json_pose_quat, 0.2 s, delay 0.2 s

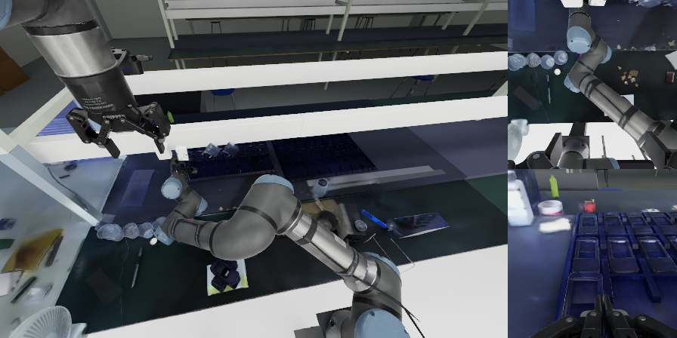R 784 243 44, 85 0 -53, 0 -100 0, 6. L 377 190 518, -1 0 -100, -1 -100 0, 88. Camera 54 0 786, 67 -11 -74, -16 -99 0
{"right": {"position": [0.784, 0.243, 0.044], "rotation": [0.001, 0.874, 0.000, 0.485], "gripper": 0.006}, "left": {"position": [0.377, 0.190, 0.518], "rotation": [0.001, -1.000, 0.003, 0.003], "gripper": 0.088}}

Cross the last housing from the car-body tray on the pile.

{"right": {"position": [0.778, 0.245, 0.047], "rotation": [-0.006, 0.876, 0.011, 0.481], "gripper": 0.000}, "left": {"rotation": [0.000, -1.000, 0.002, 0.003]}}
